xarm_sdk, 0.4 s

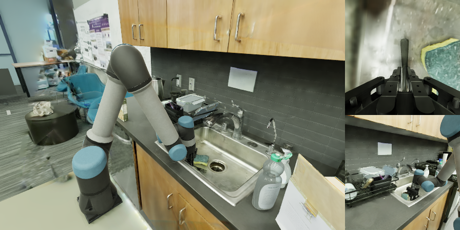R 491 -89 32, 15 -4 -99, 98 14 14, 9. Camera -130 -598 695, 62 67 -41, 73 -68 0
arm.set_servo_cartesian([490.5, -88.8, 31.8, 171.7, 3.6, 97.8])
arm.set_gripper_position(92)

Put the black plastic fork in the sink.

arm.set_servo_cartesian([490.4, -88.7, 31.6, 171.8, 3.6, 97.8])
arm.set_gripper_position(250)
